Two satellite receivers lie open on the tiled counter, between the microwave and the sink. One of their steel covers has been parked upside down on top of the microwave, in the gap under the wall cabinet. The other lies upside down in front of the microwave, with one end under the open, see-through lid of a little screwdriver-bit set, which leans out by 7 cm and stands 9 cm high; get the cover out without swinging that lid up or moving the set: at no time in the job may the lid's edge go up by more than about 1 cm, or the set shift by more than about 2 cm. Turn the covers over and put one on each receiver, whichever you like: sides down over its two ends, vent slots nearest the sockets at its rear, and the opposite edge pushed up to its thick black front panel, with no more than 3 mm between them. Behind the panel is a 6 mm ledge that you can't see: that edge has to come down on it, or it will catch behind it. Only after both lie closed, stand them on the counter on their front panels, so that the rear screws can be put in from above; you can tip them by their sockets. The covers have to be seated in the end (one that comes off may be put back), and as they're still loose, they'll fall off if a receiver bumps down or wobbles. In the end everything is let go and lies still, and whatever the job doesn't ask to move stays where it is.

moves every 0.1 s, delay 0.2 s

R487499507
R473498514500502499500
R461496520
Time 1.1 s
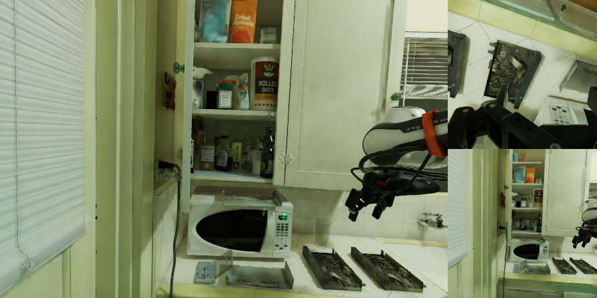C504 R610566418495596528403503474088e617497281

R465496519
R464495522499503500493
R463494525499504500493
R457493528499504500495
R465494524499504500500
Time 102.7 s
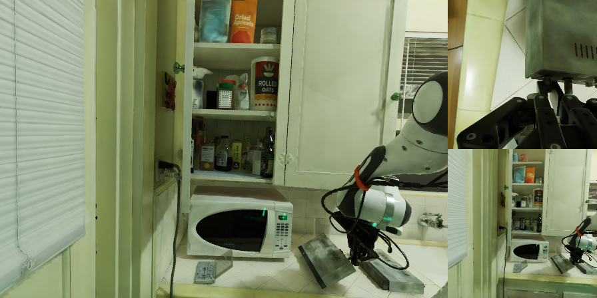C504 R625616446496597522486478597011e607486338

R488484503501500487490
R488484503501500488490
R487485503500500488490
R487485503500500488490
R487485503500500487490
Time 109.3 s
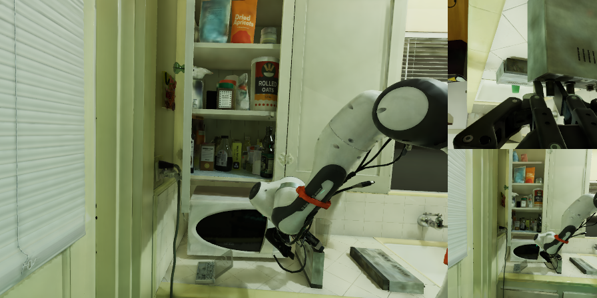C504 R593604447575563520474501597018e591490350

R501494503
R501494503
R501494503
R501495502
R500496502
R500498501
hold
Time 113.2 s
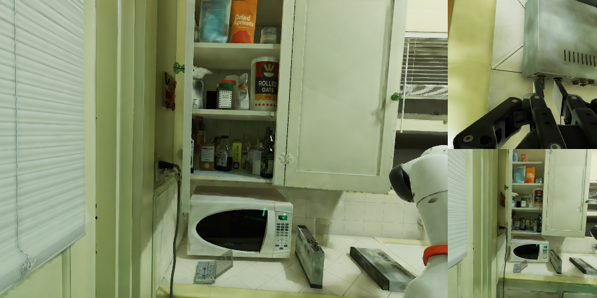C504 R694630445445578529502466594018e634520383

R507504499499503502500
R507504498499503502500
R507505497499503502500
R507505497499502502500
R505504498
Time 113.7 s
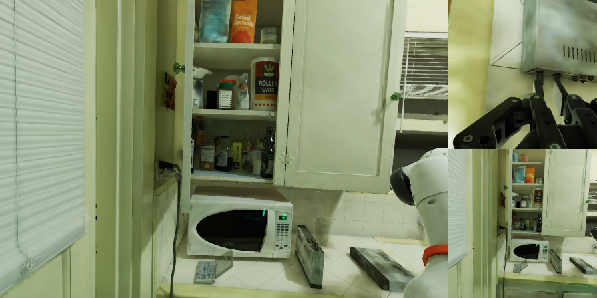C504 R695630446444578529503467594018e635522383

R503502499
hold
hold
R498499501
hold
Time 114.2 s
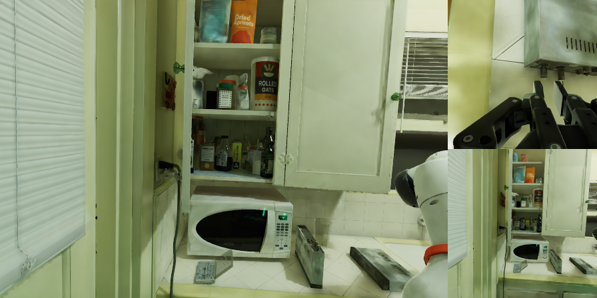C504 R697631445443577530505467594019e637524383

R499500498
R499500498
R499500498
R499500498
R499500498
R499500498
R499500497
R499500498
R500500498
hold
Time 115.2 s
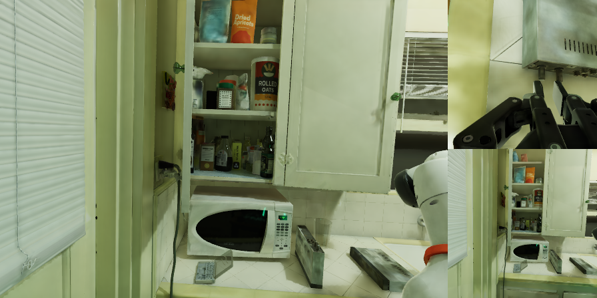C504 R696631446443577529505467594019e637524383

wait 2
R496505501
R492509503500501499500
R490512504
R490513506
R493510506
R496509507502502499500
R497509507503502499500
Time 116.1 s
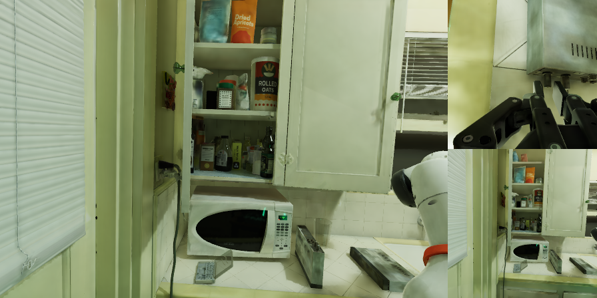C504 R693634445443578527504470595019e636524384

R498509508503502499500
R497510509503502499500
R497510510503502499500
R497510510503502499500
R497509510503502499500
R497509509503502499500
R497509509503502499500
R497508507503501499500
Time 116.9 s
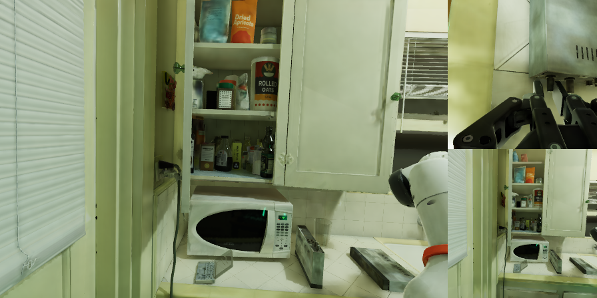C504 R692636446444578527504470595019e635524384

R499504504
R503499502
R500500500500500500500
hold
hold
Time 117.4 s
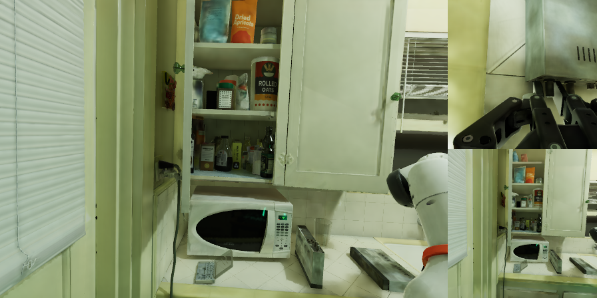C504 R690638448444578529506469595019e634524385

hold
R500499500
R501498500501500500500
R501498500501500500482
R501498500501500500482
R501498500501500500484
R501498499501500500488
R501498499501500500488
R501498499501500500488
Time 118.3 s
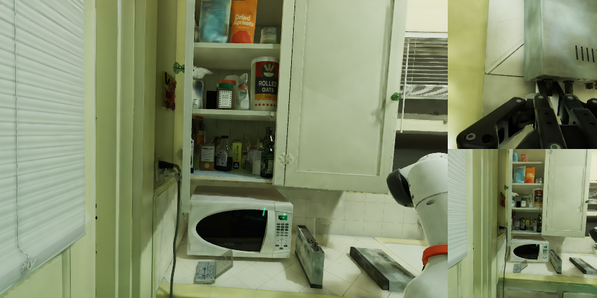C504 R690638448444578530506468595012e634524385

R501498499
R501498499
R501498499
R501498499
R501498499
R501498499
R501498499
R501498500
R501498500
R501498501
R501498501
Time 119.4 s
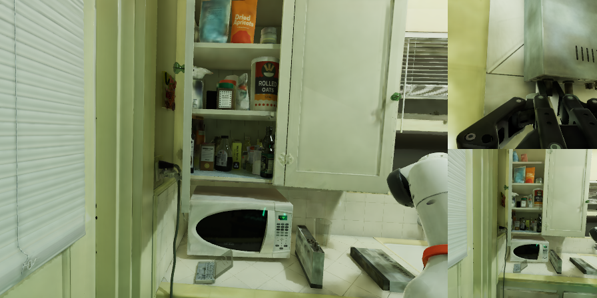C504 R690638448445578530506467594012e633523384

R500498501
R500496500500500498490
R499494500500500496490
R498487500499500491490
R496481500498500487490
R492473500497500482490
R489467499497500479490
R484464498497500477490
R481463497497501476490
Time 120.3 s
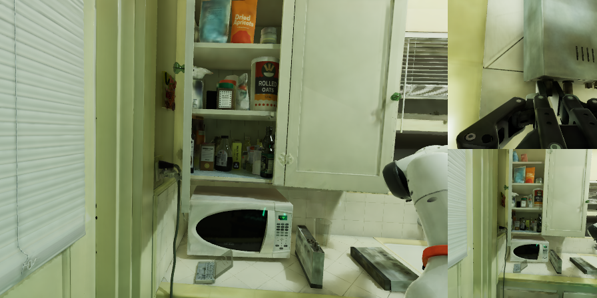C504 R692634449458586530500467594012e626516382

R477464496497502477490
R475466495497502478490
R475469495497502480490
R476472495498502482490
R478475496498502484490
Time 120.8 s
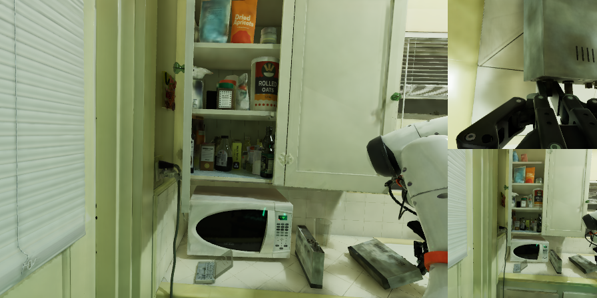C504 R688623449484595528490470595012e611503374

R479477496498501485490
R480479497498501486490
R482479498499501486490
R483480498499501487490
R485481499500501487490
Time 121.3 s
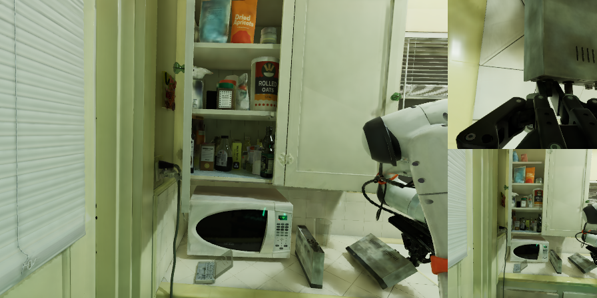C504 R681615449507596526484476596012e601495363

R486482500500501488490
R488483500500501489490
R489483501500501489490
R490484502500502489490
R490484504500502488490
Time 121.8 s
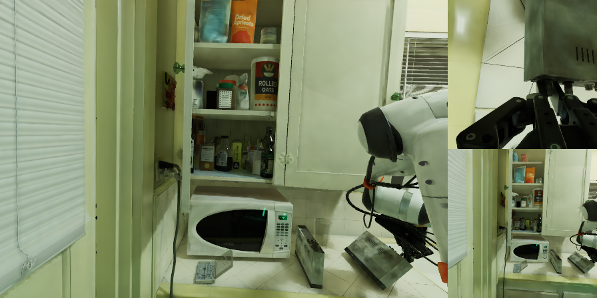C504 R675611448521595524480480596012e594493358

R491484505500502487490
R491483505500502485490
R491483505500502484490
R489483505499502484490
R488483506499502483490
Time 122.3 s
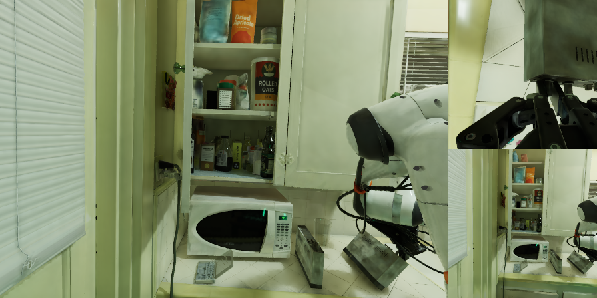C504 R671609448530592525478481596012e587493356

R486483506499502482490
R484482506499502481490
R481482505499501479490
R478483505499501478490
R476484505499501477490
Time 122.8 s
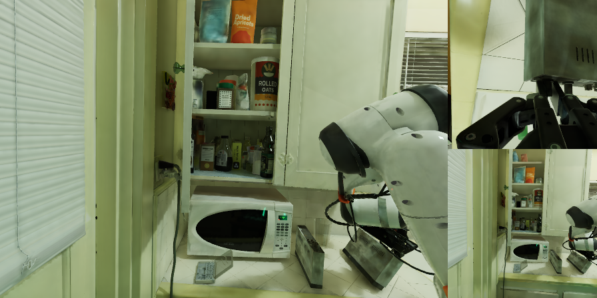C504 R667607448544587523476486596012e572499356

R474485505500501476490
R473488505500501477490
R474490505500501477490
R480492505500502482490
R482493505500502484490
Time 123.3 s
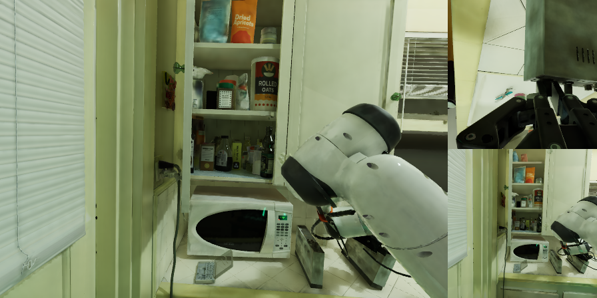C504 R659604449563574522473494596012e550512354

R484495504500502487490
R486496504500502489490
R487497504500502490490
R486498504500502490490
R487498504500502492490
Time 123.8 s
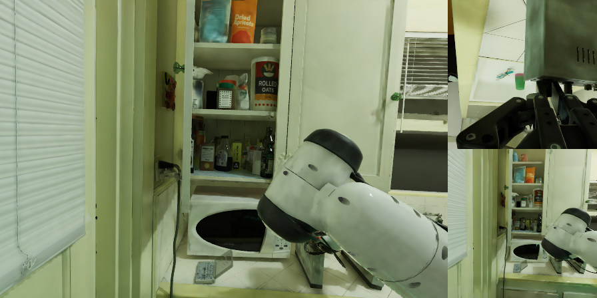C504 R655604449573565522472498596012e538525351

R486499504500502492490
R486500504500502492490
R487500504500502493490
R488501504500502494490
R490501504500502496490
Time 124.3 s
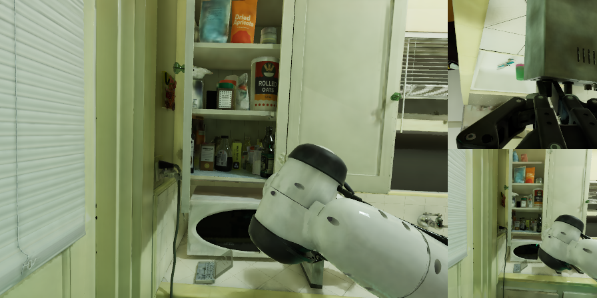C504 R652603450578559522472501596012e534532350

R491501504500502497490
R492501504
R492501504
R492501504
R492501504
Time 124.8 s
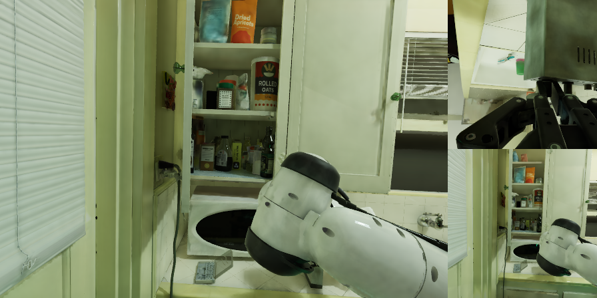C504 R652603450580556522472502596012e532535349

R492501504
R492501504
R490501503500502497490
R489501503500502495490
R487501502500501493490
R486501502500501491490
R488501502500501492490
R490501502500501494490
R492501501500502496490
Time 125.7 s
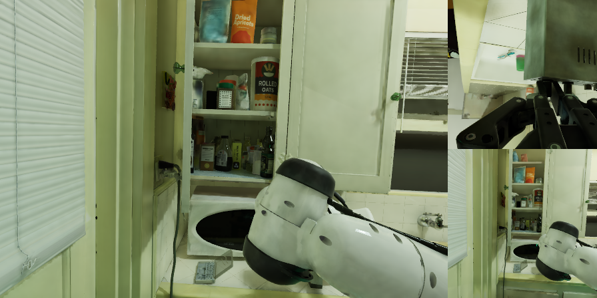C504 R651603450582553522472503596012e530538348

R493501501500502498490
R493501501
R493501501
R493501501
R493501501
R493501501500502497490
R493501501500501496490
R493501501500501496490
R493501501500501497490
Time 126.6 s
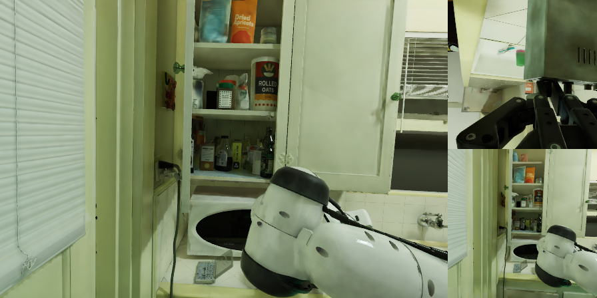C504 R650603450583550523472504596012e528542347

R494501501500501497490
R494501501
R494501501
R494501501
R494501501
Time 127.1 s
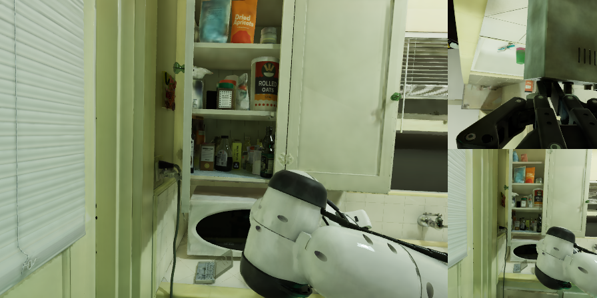C504 R650603450584549523471505596012e528544346

R494501501
R494501501500501497490
R494501500500501496490
R494501500500501496490
R494501500500501497490
R494501500500501497490
R494501500
R494501500
R494501500
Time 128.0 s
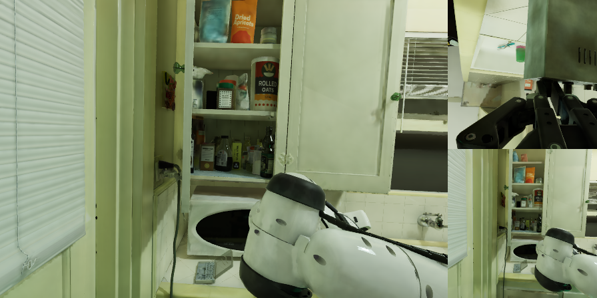C504 R650603450585547523471506596012e527545346

R495501500
R495501500
R494501500
R492501500500501497490
R492501500500501497490
R493501500500501497490
R493501500500501497490
R493501500500502497490
R493501500
R493501501
R493501501
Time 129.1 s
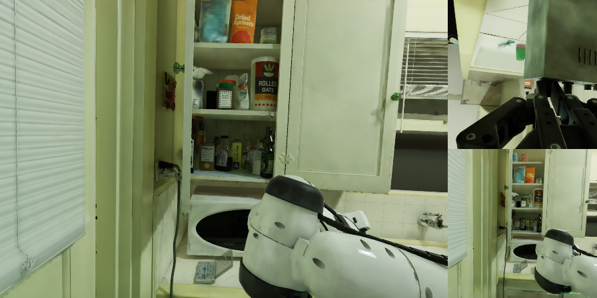C504 R650603450586546523471506595012e527546346

R493501501
R493501501
R493501501
R494500500500502499514
R494499500500502499507
R494499500500502499507
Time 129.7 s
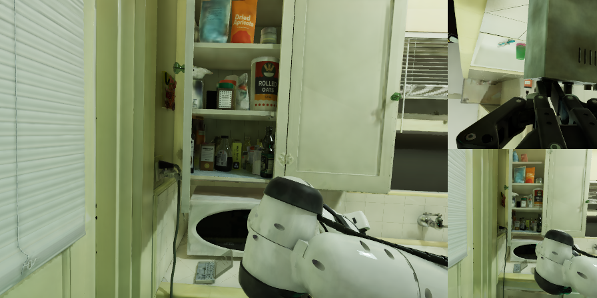C504 R650603450586546523471506595012e527546345

R492499503
R491499504
R491499504
R491499504
R491499505
R491499505
R491499505
R491492505
R491485506
R491475506
R491466506
R487458500502500504500
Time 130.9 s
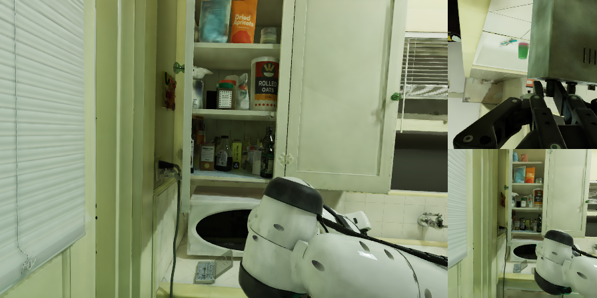C504 R651603448586546521472508596019e527546345

R483454494502499510500
R478461485502498516500
R476472480502498519500
R475483480502498520500
R477490486501497517500
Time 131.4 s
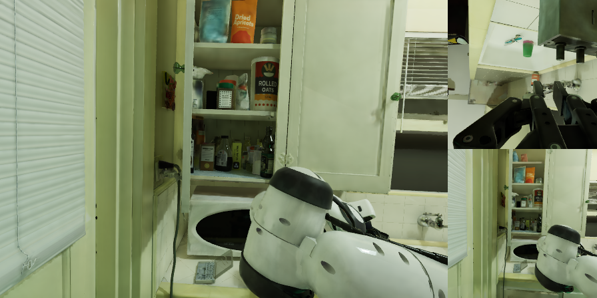C504 R651591444584551520474504597019e528538340

R479492491501497515540
R481491495502497513540
R482489497502498511540
R482488499503498510540
R482487500503498510540
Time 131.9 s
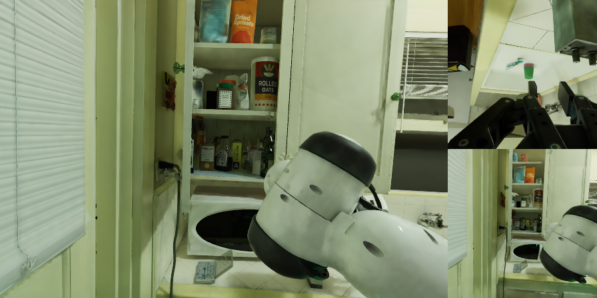C504 R648592436575563520474501596035e532525332

R483487500503498509540
R483486501503497509531
R484487504504497507522
R485486507504498506513
R486486509504498504505
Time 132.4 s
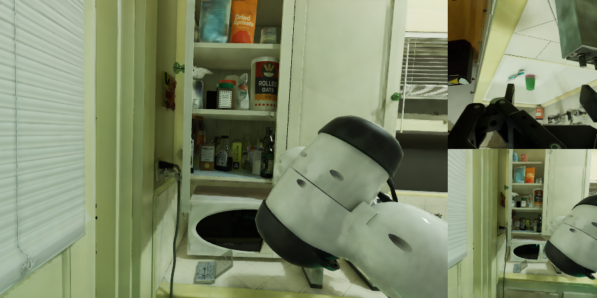C504 R646592432569570520474499596084e535520327

R487485511503498503500
R487485511503498503500
R487485511504498502500
R488486511503498502500
R491490508
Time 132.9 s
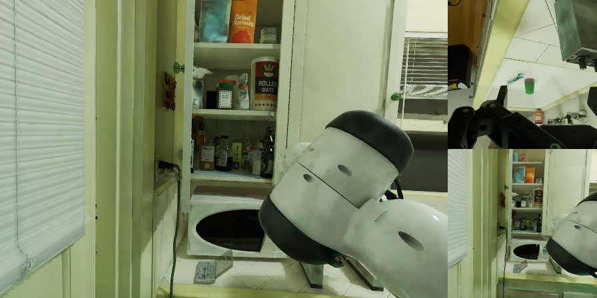C504 R645591433567571521473497596088e536518326

R496494505
R500497502
R502499500
R502500499
R503500499
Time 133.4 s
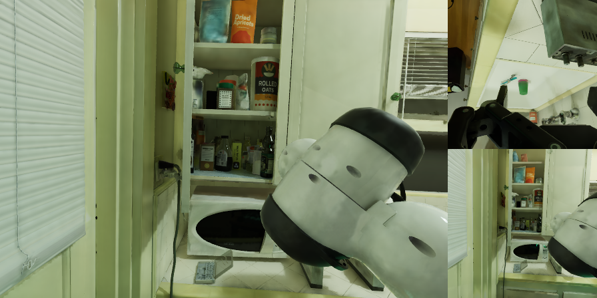C504 R642588435566572523472495596088e537517324

R503500500
R503500500
R502500500
R502500500
hold
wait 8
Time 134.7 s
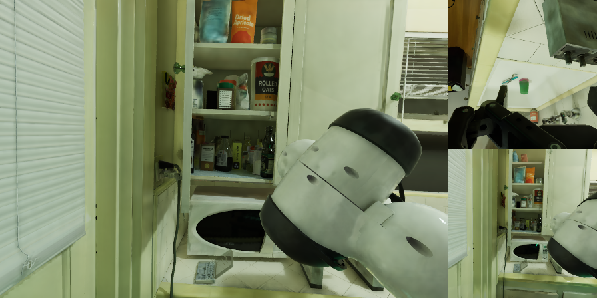C504 R643588435566571523472495596088e537518324

hold
hold
hold
hold
hold
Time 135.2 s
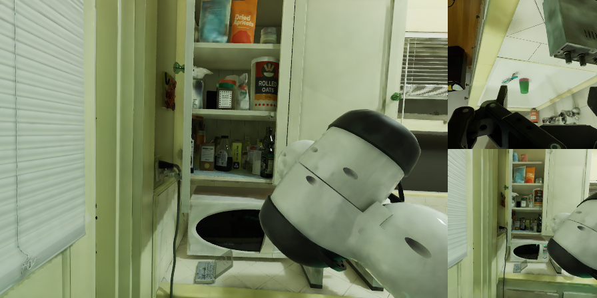C504 R643588435566571523472495596088e536518324

hold
hold
hold
hold
hold
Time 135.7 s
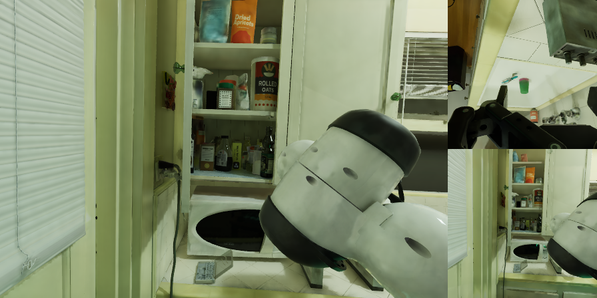C504 R643588435566571523472495596088e536518324

done
